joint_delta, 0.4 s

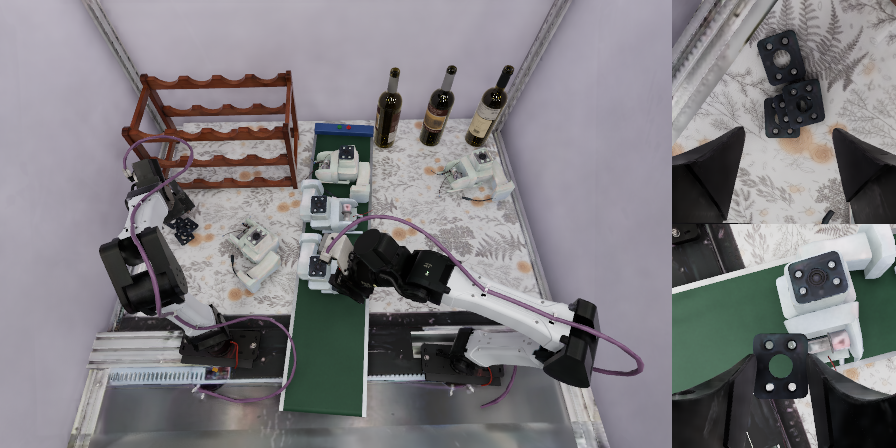R joints 65 69 60 -35 -8 -7, 120 1 201, 19 71 -68, 97 -25 1, 43. L joints 27 91 61 -28 -11 -16, 318 493 92, 39 40 -83, 71 -70 0, 74. Camera -166 -5 987, 48 4 -88, 7 -100 0

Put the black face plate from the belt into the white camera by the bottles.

R268588631480418434493
